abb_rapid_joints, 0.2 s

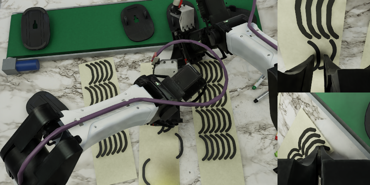R joints 24 137 103 -27 -41 0, 434 3 18, 8 76 -64, 59 -56 -59, 0. L joints -49 113 78 -41 -15 -50, 275 23 18, 35 1 -94, 3 -100 0, 17. Camera 4 0 852, 38 10 -92, 4 -99 -9
T_ROB_R: MoveAbsJ [23.8,137.0,103.1,-26.6,-41.3,0.3], vmax, fine, tool0;
T_ROB_R: g_MoveTo 0.0;
T_ROB_L: MoveAbsJ [-49.1,113.2,77.5,-40.8,-15.2,-50.0], vmax, fine, tool0;
T_ROB_L: g_MoveTo 17.5;

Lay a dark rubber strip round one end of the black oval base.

T_ROB_R: MoveAbsJ [24.0,137.2,102.8,-27.0,-39.9,0.3], vmax, fine, tool0;
T_ROB_L: MoveAbsJ [-49.2,114.1,77.5,-41.0,-15.4,-50.0], vmax, fine, tool0;
T_ROB_L: g_MoveTo 0.0;
